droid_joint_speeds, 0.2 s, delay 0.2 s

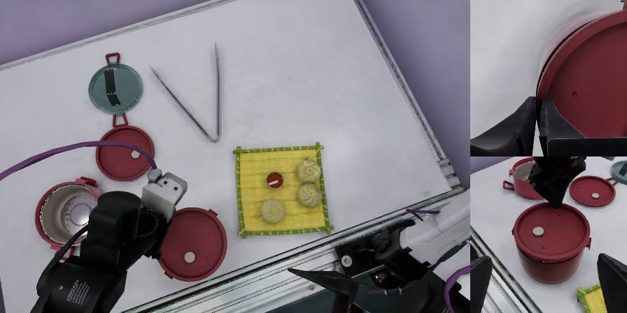R joints 121 47 30 18 72 -2, 30 -36 278, 66 75 0, 75 -66 1, 81. L joints -35 69 50 -40 8 11, 214 134 128, 33 -41 -85, -75 -66 2, 8. Camera 156 -4 755, 22 -8 -97, -34 -94 0

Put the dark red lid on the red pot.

[0.00, 0.00, 0.00, 0.00, 0.00, 0.00, 0.00, 0.01, 0.04, 0.00, 0.01, 0.01, 0.03, 1.00]
